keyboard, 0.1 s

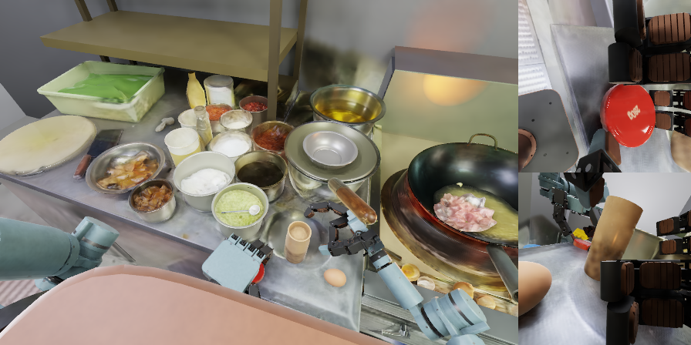R 150 568 320, -90 34 -28, 21 -22 -95, 87, tips -75 -60 117, -97 -158 118, -75 -174 114, -14 -81 60, 6 -92 53. L -11 657 259, 5 100 4, 24 -5 97, 53, tips -68 74 106, -82 140 115, -59 151 113, -12 83 62, 8 91 52. Base. Head 18 46. Camera 671, 0 72 69, 100 0 0

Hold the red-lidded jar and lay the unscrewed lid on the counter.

R> z4 L> z21 thumb -3 -3 3 index -2 3 0 middle -2 6 0
